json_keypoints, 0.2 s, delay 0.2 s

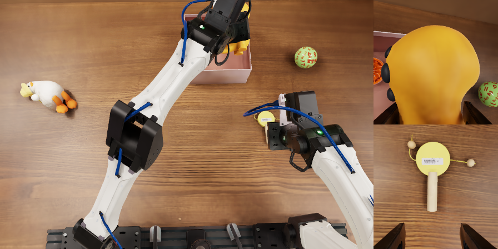R 261 -221 103, 34 1 -94, 3 -100 0, 47. L 537 -116 183, 60 -41 -69, -12 -89 43, 50. Camera 39 30 893, 30 -1 -95, -3 -100 0
{"right": {"points": [219.8, -222.1, 216.0, 259.5, -187.8, 103.0, 261.8, -254.5, 103.3]}, "left": {"points": [465.2, -66.4, 265.9, 532.8, -147.1, 198.5, 541.1, -84.7, 168.2]}}

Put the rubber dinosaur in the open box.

{"right": {"points": [220.0, -221.7, 216.1, 259.6, -187.9, 103.1, 261.8, -253.9, 103.4]}, "left": {"points": [470.4, -73.8, 263.7, 544.7, -130.9, 187.3, 546.7, -104.1, 174.9]}}
